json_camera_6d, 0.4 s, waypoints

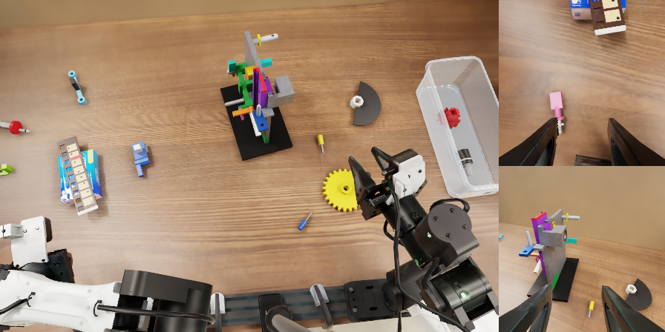R 198 -12 704, -41 -79 46, 91 -39 15, 42. L -360 179 768, -11 -9 99, 97 -21 8, 41. Camera 891, -1 -37 -93
{"right": {"position": [0.198, -0.012, 0.704], "rotation": [-0.057, -0.480, -0.876, 0.909, -0.388, 0.154], "gripper": 0.042}, "left": {"position": [-0.360, 0.179, 0.768], "rotation": [-0.205, -0.973, -0.110, 0.973, -0.215, 0.084], "gripper": 0.041}}

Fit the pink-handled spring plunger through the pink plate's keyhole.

{"right": {"position": [0.198, -0.012, 0.704], "rotation": [-0.057, -0.480, -0.875, 0.909, -0.387, 0.153], "gripper": 0.043}, "left": {"position": [-0.368, 0.218, 0.794], "rotation": [-0.286, -0.955, -0.077, 0.952, -0.293, 0.092], "gripper": 0.042}}
